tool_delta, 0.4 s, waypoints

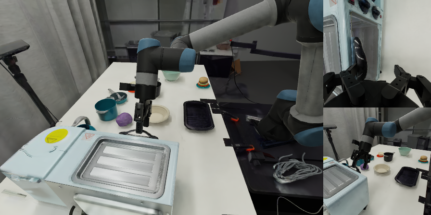R -68 390 392, -9 86 -49, 15 50 85, 85. Camera 564, 0 60 80, 100 0 0

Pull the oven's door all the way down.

R499535493500500501500
